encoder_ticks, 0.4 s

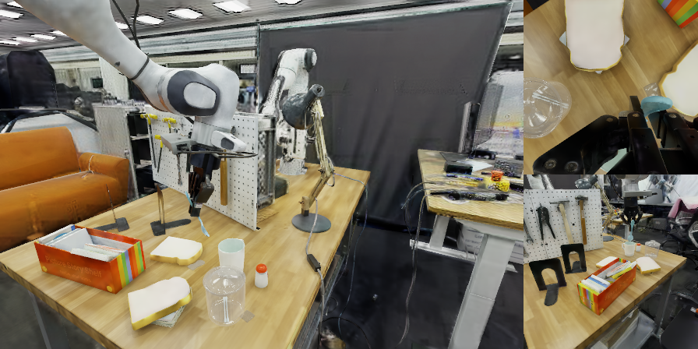R joints 21 30 -30 -104 23 113 11, 577 -28 202, -24 14 -96, 53 85 -1, 13. Camera 141 -463 486, 83 46 -30, 49 -87 1
2287,2390,1708,869,2306,3332,2176,13

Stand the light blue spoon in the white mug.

2187,2518,1728,1063,2354,3207,2145,0
